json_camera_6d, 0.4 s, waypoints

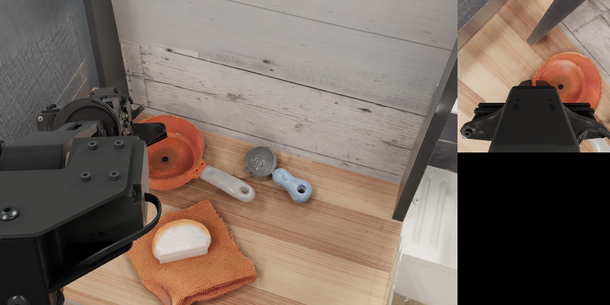R -111 8 716, 0 24 97, 90 -43 11, 4. Camera 616, 0 -58 -81
{"arm": {"position": [-0.111, 0.008, 0.716], "rotation": [-0.445, -0.870, 0.212, 0.896, -0.431, 0.110], "gripper": 0.004}}

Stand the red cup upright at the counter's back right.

{"arm": {"position": [-0.086, -0.007, 0.676], "rotation": [-0.345, -0.909, 0.233, 0.938, -0.344, 0.048], "gripper": 0.000}}
